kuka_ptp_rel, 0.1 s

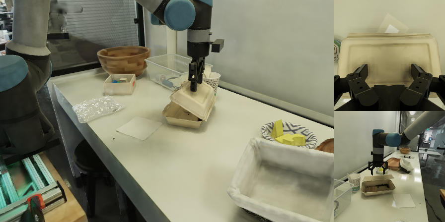R joints -213 -70 109 -128 -90 30, 534 -184 129, 0 1 -100, -89 -45 0, 76. Camera -61 -685 417, 59 67 -45, 74 -68 -3

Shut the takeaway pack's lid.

PTP_REL {A1 0.26, A2 0.10, A3 0.52, A4 -0.81, A5 -0.26, A6 0.24}
GRIP(76.0)
